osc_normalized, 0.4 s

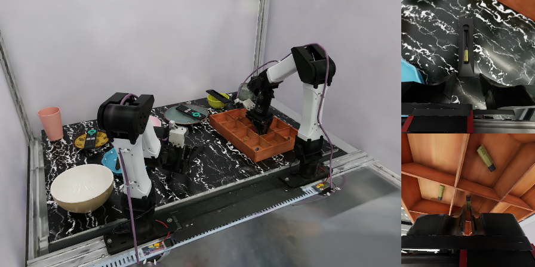R 280 -311 35, 16 7 -98, 39 -92 -1, 9. L 236 86 20, 50 -69 -53, -80 -60 3, 62. Camera -633 421 705, 78 -37 -51, -44 -90 0

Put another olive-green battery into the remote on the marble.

[-0.002, 0.075, 0.311, 0.010, 0.041, -0.126, 1.00, -0.002, 0.002, -0.006, 0.004, 0.010, -0.002, -0.47]
